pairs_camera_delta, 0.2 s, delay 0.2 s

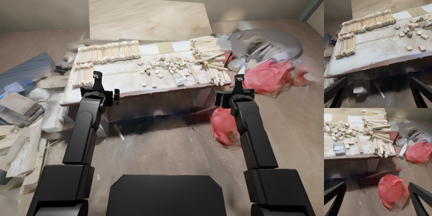R 302 -68 642, 11 -45 89, 99 -5 -15, 100. L -256 -79 643, -11 -45 89, 98 8 16, 99. Base. Camera 756, 1 -51 -86

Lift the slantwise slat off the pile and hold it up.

R: position x=+0 y=+0 z=+0 rotation rx=-0.1 ry=+0.0 rz=+0.0 grip=-1 | L: rotation rx=-0.1 ry=+0.0 rz=+0.0 grip=+1 | base forward=+19 left=+3 turn_left=-1.3
